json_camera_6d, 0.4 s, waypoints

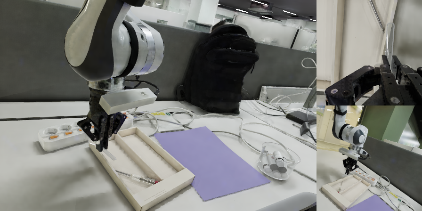R -150 107 532, -15 92 37, -67 17 -72, 12. Camera 382, 17 -91 -37
{"arm": {"position": [-0.150, 0.107, 0.532], "rotation": [0.724, 0.357, -0.590, -0.672, 0.175, -0.720], "gripper": 0.012}}

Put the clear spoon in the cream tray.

{"arm": {"position": [-0.120, 0.110, 0.570], "rotation": [0.634, 0.387, -0.670, -0.754, 0.117, -0.647], "gripper": 0.000}}
